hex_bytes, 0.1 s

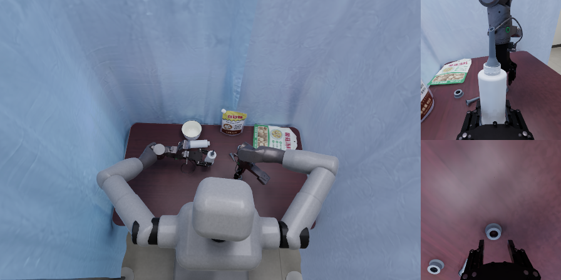R 181 1232 473, -2 100 0, -66 -1 -75, 44. L 22 1168 532, 98 15 -11, -13 8 -99, 43. Camera 1285, 2 88 48, 100 -2 0

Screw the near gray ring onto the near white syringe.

8027F58598008008005B2800800800800800800FFF
